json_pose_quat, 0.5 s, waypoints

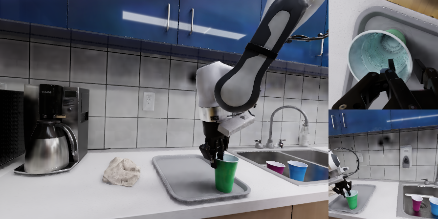R 429 91 106, 12 -25 -96, -31 91 -27, 34. Camera -61 439 311, 96 -28 -4, -27 -96 5
{"arm": {"position": [0.429, 0.091, 0.106], "rotation": [0.039, -0.162, 0.977, -0.134], "gripper": 0.034}}

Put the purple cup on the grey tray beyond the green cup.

{"arm": {"position": [0.421, 0.115, 0.194], "rotation": [0.047, -0.160, 0.977, -0.135]}}
